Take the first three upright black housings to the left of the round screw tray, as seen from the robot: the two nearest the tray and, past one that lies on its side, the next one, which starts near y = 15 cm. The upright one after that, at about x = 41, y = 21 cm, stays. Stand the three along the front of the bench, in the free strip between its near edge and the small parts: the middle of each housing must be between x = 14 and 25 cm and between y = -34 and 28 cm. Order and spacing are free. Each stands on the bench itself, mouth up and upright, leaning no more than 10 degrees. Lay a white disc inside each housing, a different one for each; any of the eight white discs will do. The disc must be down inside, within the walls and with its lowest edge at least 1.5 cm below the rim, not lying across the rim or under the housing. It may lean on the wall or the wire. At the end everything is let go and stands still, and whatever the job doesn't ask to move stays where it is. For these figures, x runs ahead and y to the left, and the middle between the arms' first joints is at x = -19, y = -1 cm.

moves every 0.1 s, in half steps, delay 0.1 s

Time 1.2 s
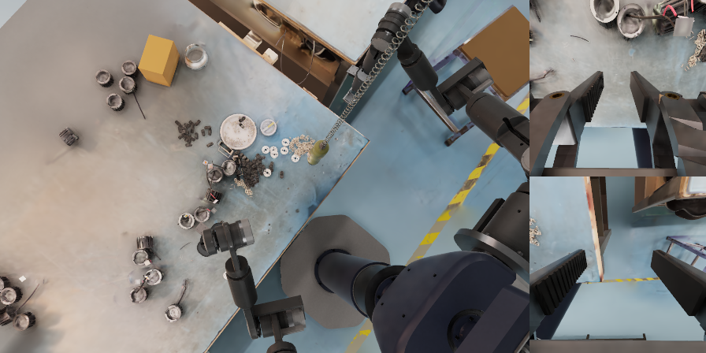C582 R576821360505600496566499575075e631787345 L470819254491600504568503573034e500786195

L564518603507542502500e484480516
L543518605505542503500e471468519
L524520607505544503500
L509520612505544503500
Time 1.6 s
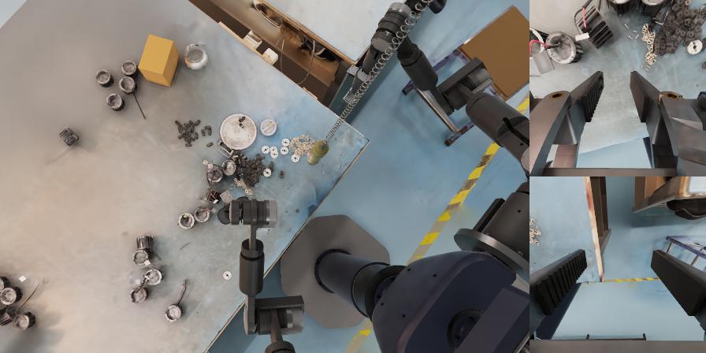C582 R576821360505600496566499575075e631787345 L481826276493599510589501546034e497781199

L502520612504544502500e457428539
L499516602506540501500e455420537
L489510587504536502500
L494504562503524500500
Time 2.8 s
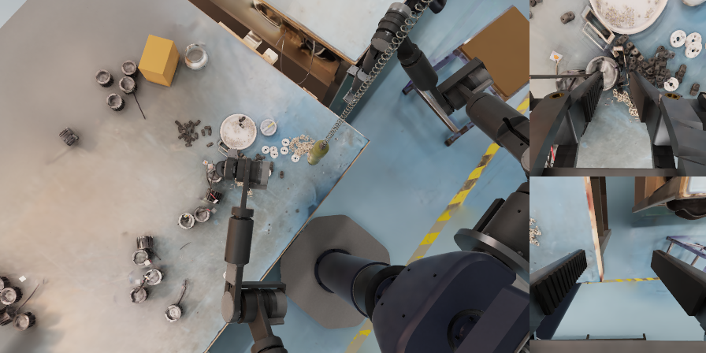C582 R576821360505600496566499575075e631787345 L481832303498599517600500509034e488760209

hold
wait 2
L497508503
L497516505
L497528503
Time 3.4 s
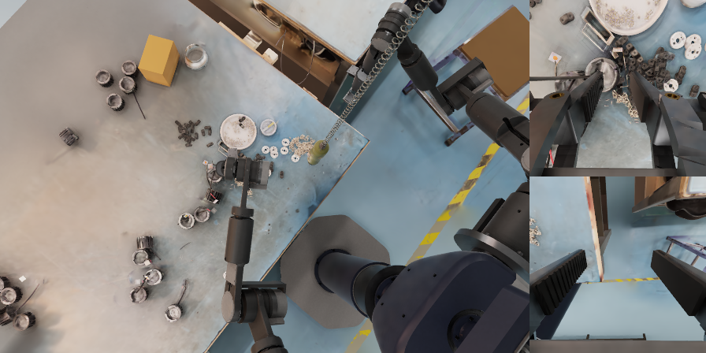C582 R576821360505600496566499575075e631787345 L481834304498599517600500509034e488760209

L498536501e492498496
L499530498e489496496
L492518496
L497508497
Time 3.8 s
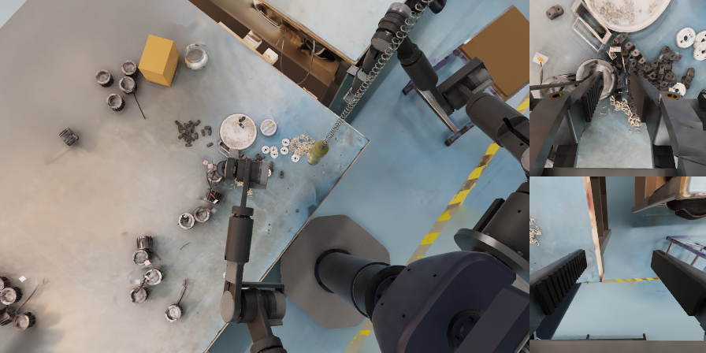C582 R576821360505600496566499575075e631787345 L481839304499599517600500509034e487759209

hold
hold
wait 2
L500500500500500500466
L500500500500500500466
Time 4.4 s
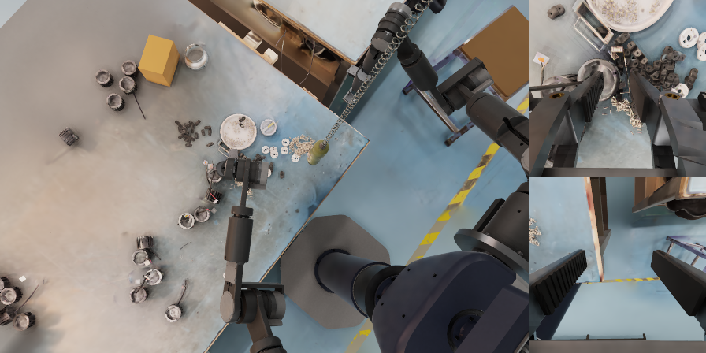C582 R576821360505600496566499575075e631787345 L481839304499599517600500509022e487760209

L500500500500500500479
L500500500500500500492
L500500500500500500492
L500500500500500500492
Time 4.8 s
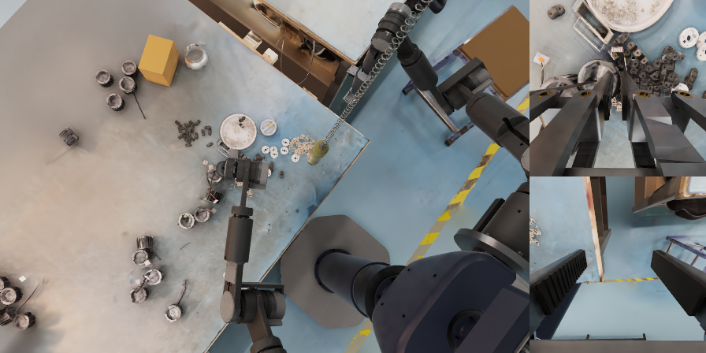C582 R576821360505600496566499575075e631787345 L481839304499599517600500509009e487760209

L500486500
L500474497
L511466470500498500492
L521460444500494500492
L535480414502492499492
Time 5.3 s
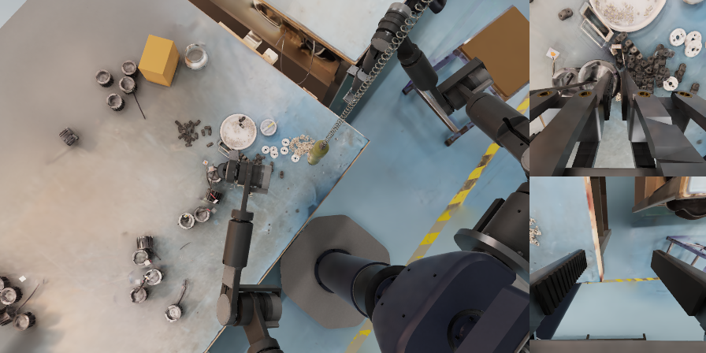C582 R576821360505600496566499575075e631787345 L483831299498599517599500512009e484764204

L544502391502490499492
L547514381500490500492
L547514378500490500492
L546516386500490500492
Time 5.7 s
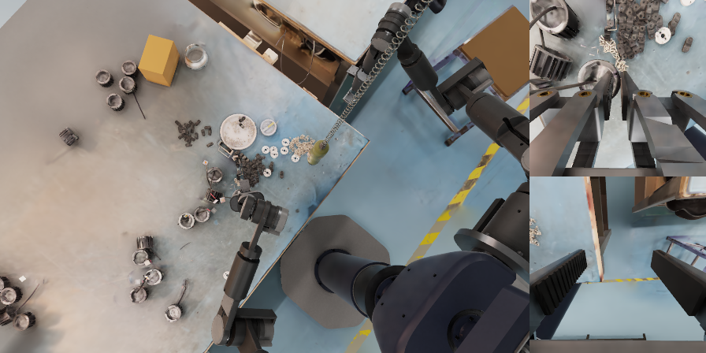C582 R576821360505600496566499575075e631787345 L493831274496598517598500521009e482780189

L544516393499492498492e539580434
L531526428499494498492e546568449
L528540461
L513534479
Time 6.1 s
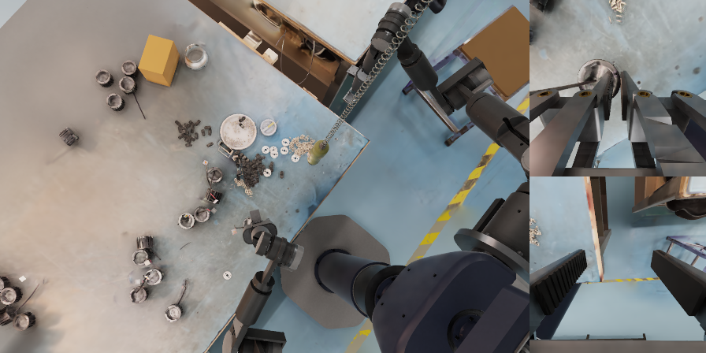C582 R576821360505600496566499575075e631787345 L499836259495599516597500525009e487793178

L505526491e526524484
L500512497e523518494
L507504499
hold
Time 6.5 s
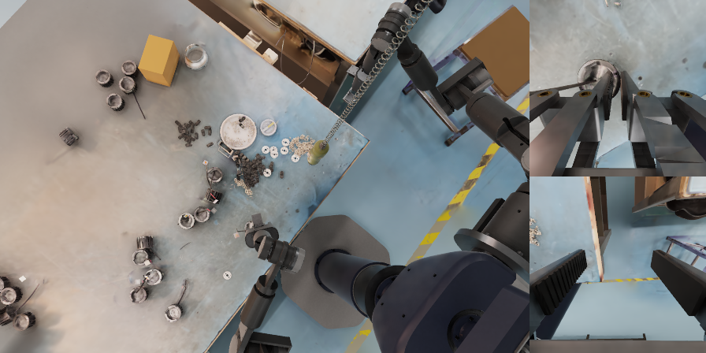C582 R576821360505600496566499575075e631787345 L500839257495599516597500525009e490796175

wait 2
L500500500500500500527
L500500500500500500527
L500500500500500500523
L500500500500500500506
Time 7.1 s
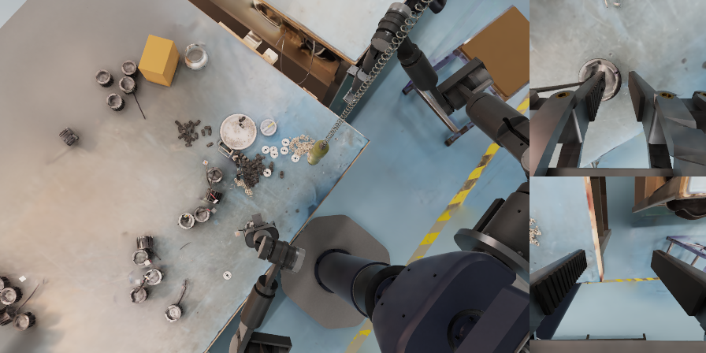C582 R576821360505600496566499575075e631787345 L500839257495599516597500525034e490796175

hold
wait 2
L501486502
L501474504
L506462529504512502500
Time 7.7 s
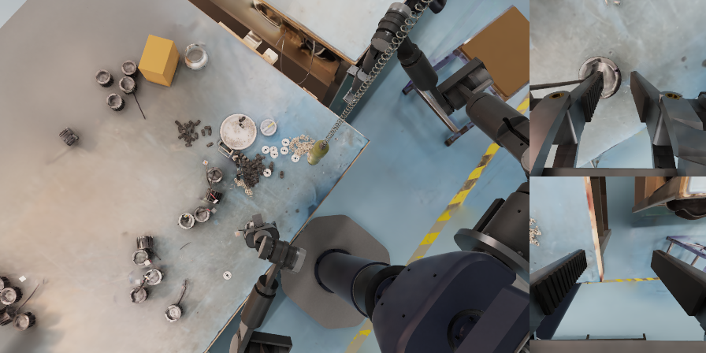C582 R576821360505600496566499575075e631787345 L500837257495599515597501525034e490795178

L508454550505522503500e504474546
L513470575505534506500e505468553
L522488599508542506500
L519494601509544508500
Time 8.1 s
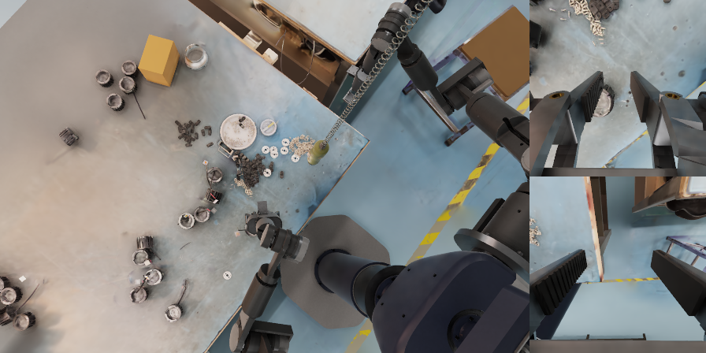C582 R576821360505600496566499575075e631787345 L503832272497598521600503500034e490789186

L518496600508544506500
L516498598508544506500
L516496598509544505500
L516496598509544505500e514458548
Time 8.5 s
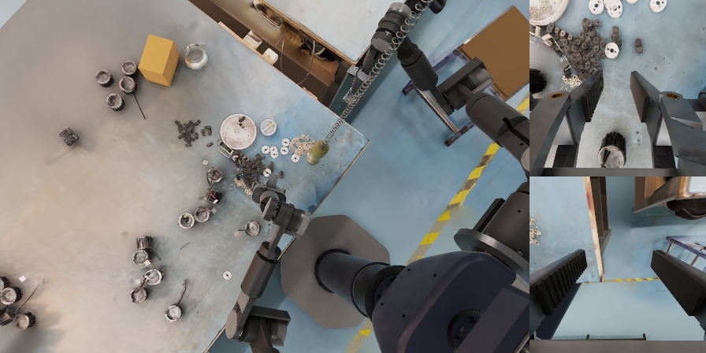C582 R576821360505600496566499575075e631787345 L507832294502596528594508466034e490779196

L518496600510544502500e519454552
L520508587507534499500
L513518572507524502500
L510524544504514502500
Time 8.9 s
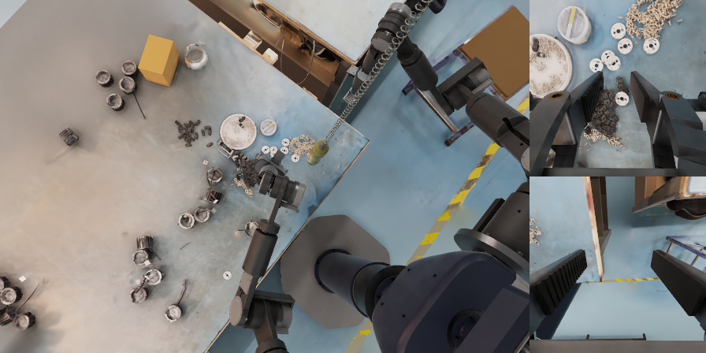C582 R576821360505600496566499575075e631787345 L511834313509594533580513441034e492771205

L507526521
L502514509
hold
hold
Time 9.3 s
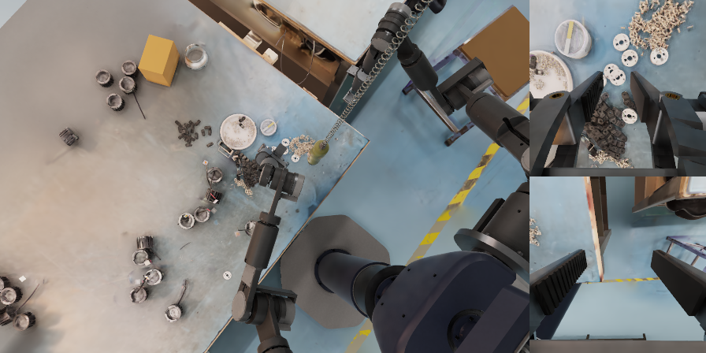C582 R576821360505600496566499575075e631787345 L512837316510594533579513440034e494769207

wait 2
L501510504
L505520509
L505526509
L504528507
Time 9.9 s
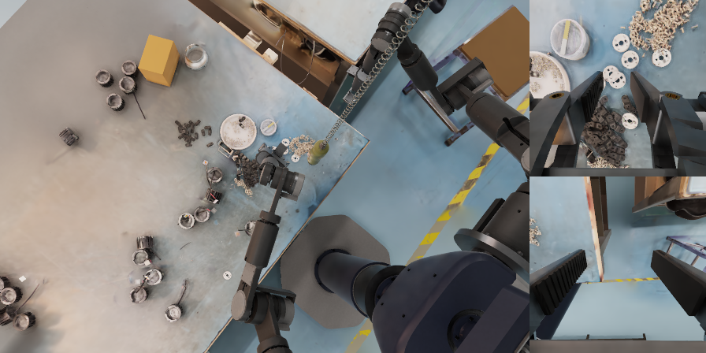C582 R576821360505600496566499575075e631787345 L513841317510594533579513440034e493767208

L501522504
L501516504
L500510503
hold
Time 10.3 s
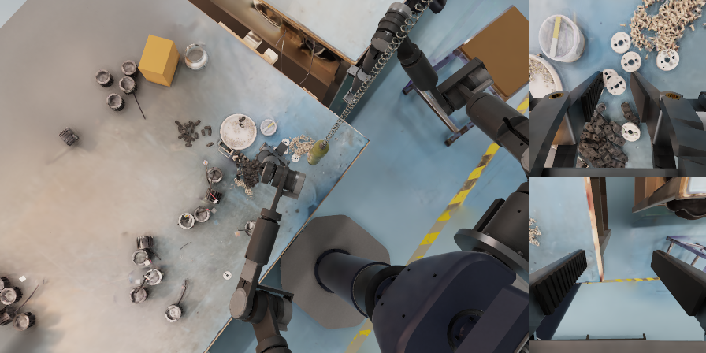C582 R576821360505600496566499575075e631787345 L513844318510594533579513440035e493766209

hold
hold
L500500500500502500488
L500500500500502500488
L500500500500500500492
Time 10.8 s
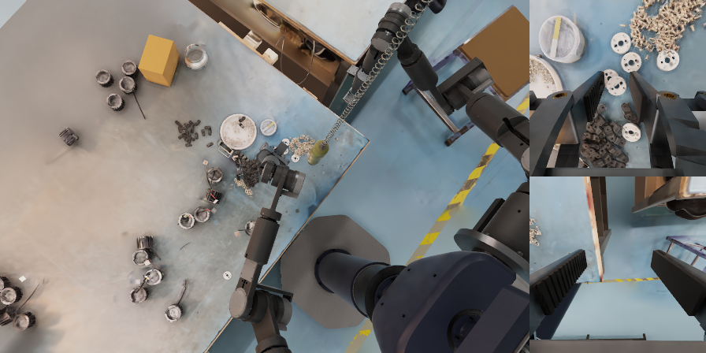C582 R576821360505600496566499575075e631787345 L514843318510594534579513440021e493765209

L498500501
hold
hold
L500486497
L499474496
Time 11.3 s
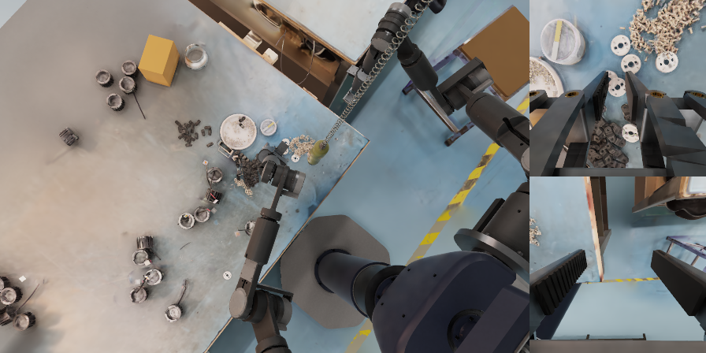C582 R576821360505600496566499575075e631787345 L514843318510594533579513440021e492765209

L491464474497500500500
L486456449493500501500e486524477
L478470420490502503500e485542463
L479484400487502500500
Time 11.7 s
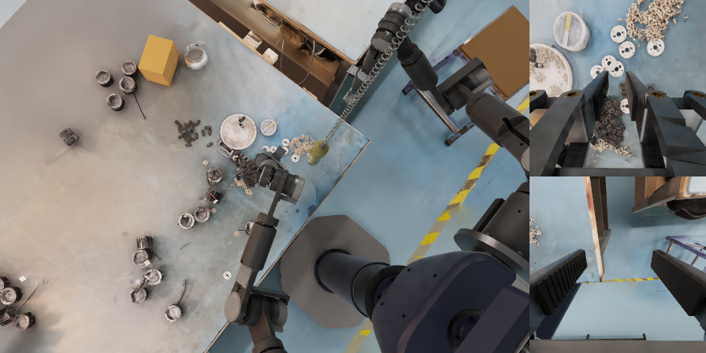C582 R576821360505600496566499575075e631787345 L511834308509596528578511438021e488768205

L473492390486502502500
L469490388487500503500e475544445
L469492388487500503500e484548446
L476494390487502500500
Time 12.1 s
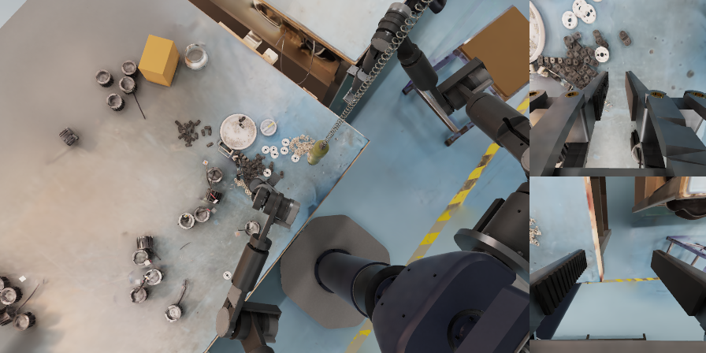C582 R576821360505600496566499575075e631787345 L505832283507598517577506436021e482775194

L473494392486502502500
L470494395487500503500
L472504419491500502500e498536457
L473516442493500501500e511538463
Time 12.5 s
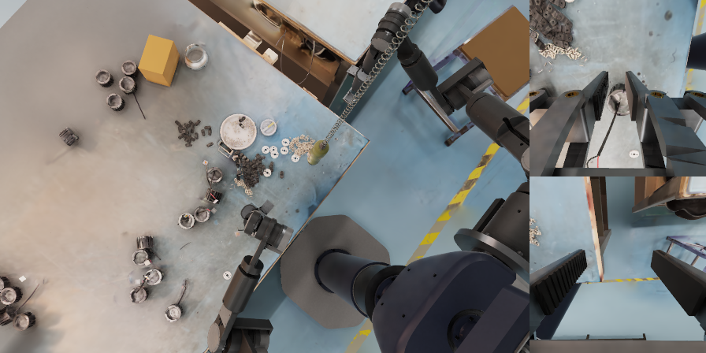C582 R576821360505600496566499575075e631787345 L498831262505600508576501435021e478781185

L486520467
L489518486
L493510495
L499504498e507508496
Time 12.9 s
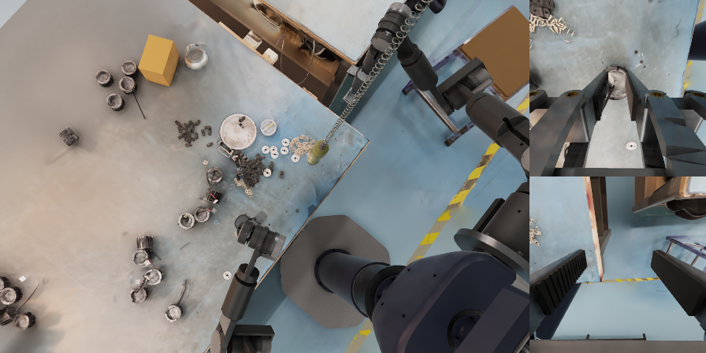C582 R576821360505600496566499575075e631787345 L497834257505600506576500435021e479785181

Le507508499
hold
hold
hold
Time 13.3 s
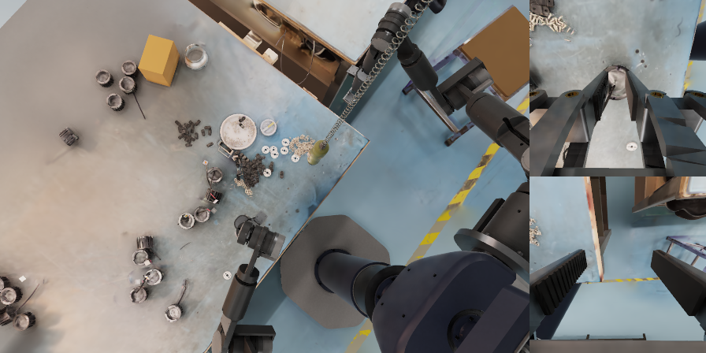C582 R576821360505600496566499575075e631787345 L496835257505600506576500436021e480785181

L507488505500500500517
L515478511502500499517
L523476543507500499511
L527478571509500498500
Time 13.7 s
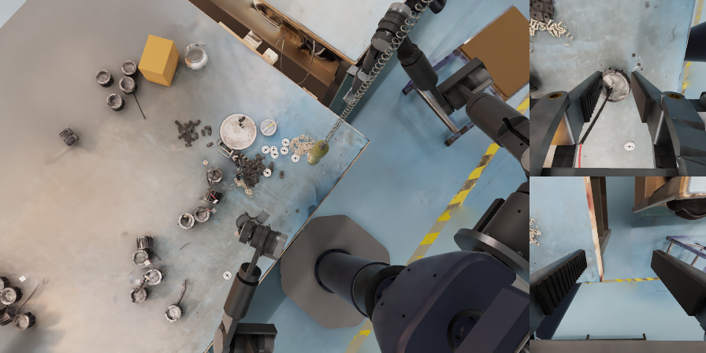C582 R576821360505600496566499575075e631787345 L499832261506600507577500436037e482784185

L528486596513500497500
L526494616516498497500
L526498616515498496500
L527498618515500496500
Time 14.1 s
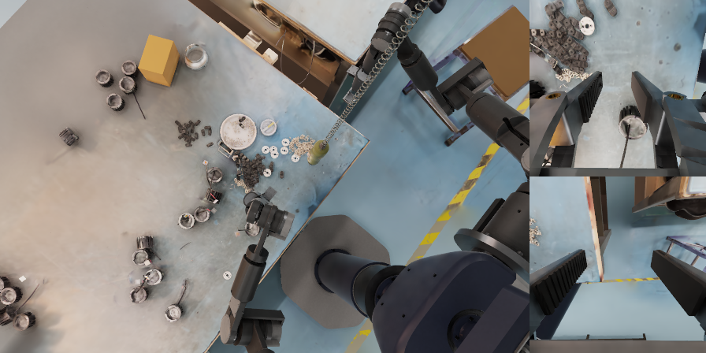C582 R576821360505600496566499575075e631787345 L505831284509598518577505437037e487779195

L526498619515500496500
L527496620515498496500
L523508600512498495500
L522520583510500497500e502452534
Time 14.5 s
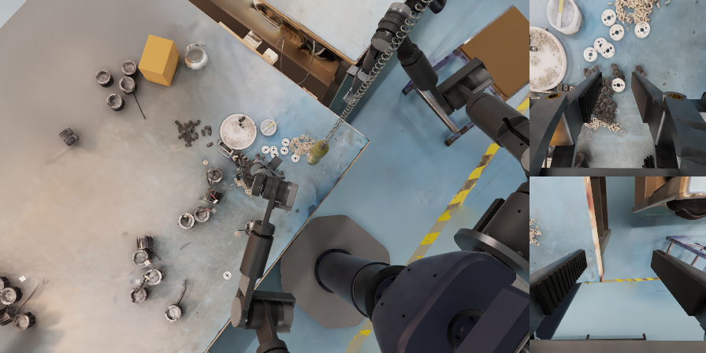C582 R576821360505600496566499575075e631787345 L510832309512595529578509438037e492772204

L512524549
L497526518
L499516508
L498504501
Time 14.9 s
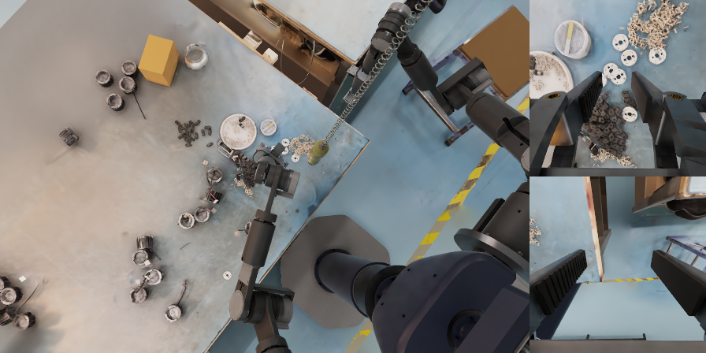C582 R576821360505600496566499575075e631787345 L511837315512594531578510439037e492766208

hold
hold
hold
L503510503
L506522508
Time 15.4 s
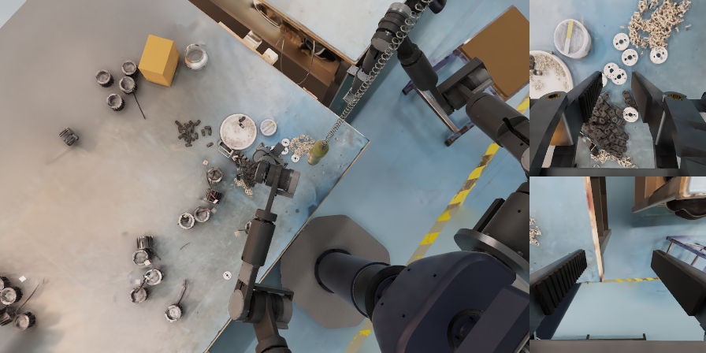C582 R576821360505600496566499575075e631787345 L512838316512594531578510439037e492765209

L506528508
L502530506
L501526504
L503518503
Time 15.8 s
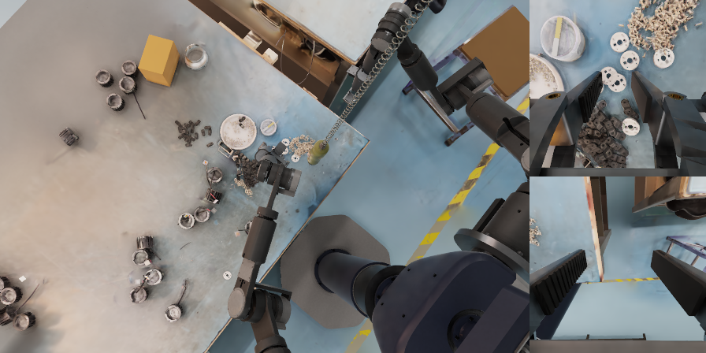C582 R576821360505600496566499575075e631787345 L513844317512594531578510439037e492763210

L501508502
hold
hold
hold
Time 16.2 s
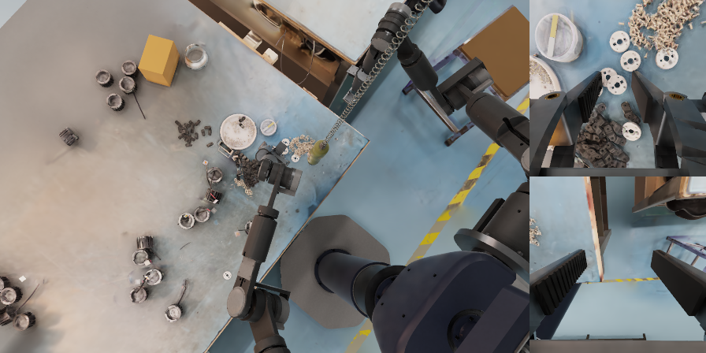C582 R576821360505600496566499575075e631787345 L513844318512594531578510438037e492761211

L498502501499500498500
L498500507496500495500
L497498505
L491498502
hold
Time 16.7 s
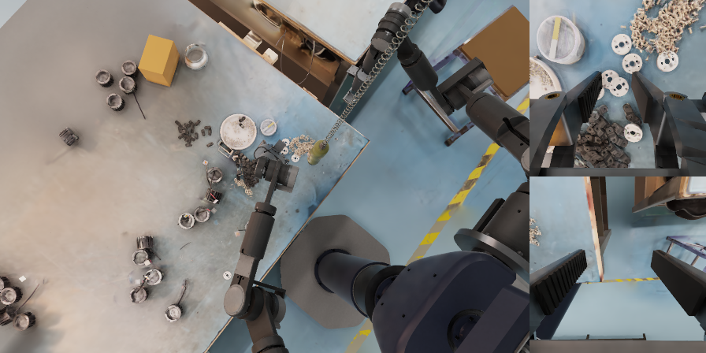C582 R576821360505600496566499575075e631787345 L513844319514594530579508439037e491758212

hold
hold
L500500500500500500486
L500500500500500500486
L500500500500500500492
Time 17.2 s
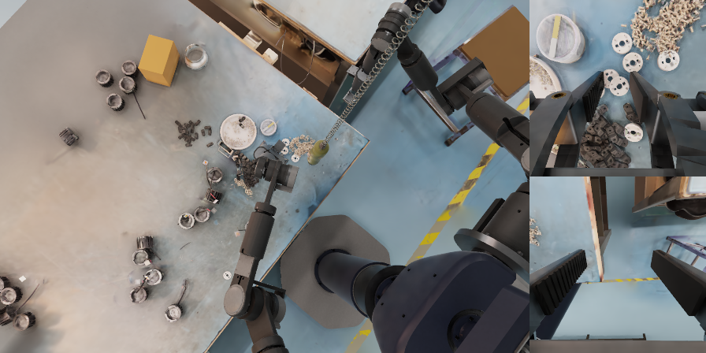C582 R576821360505600496566499575075e631787345 L513844319514594530579508439024e491758212

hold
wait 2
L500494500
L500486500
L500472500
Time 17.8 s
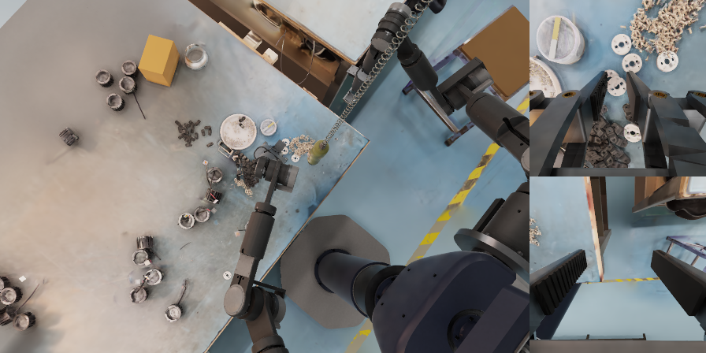C582 R576821360505600496566499575075e631787345 L514843319515594530578508438024e490757212

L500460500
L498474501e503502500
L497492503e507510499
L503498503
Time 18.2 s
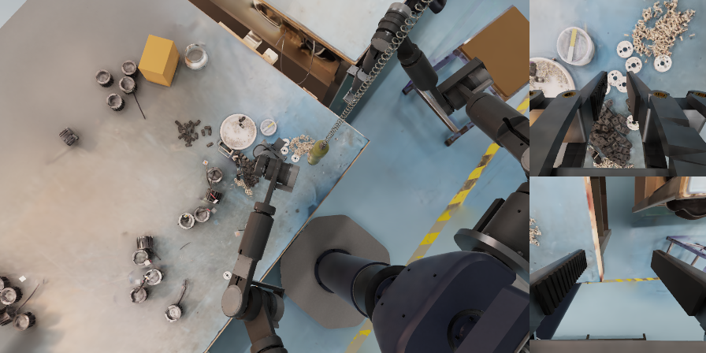C582 R576821360505600496566499575075e631787345 L512838319513594531579509439024e489756212

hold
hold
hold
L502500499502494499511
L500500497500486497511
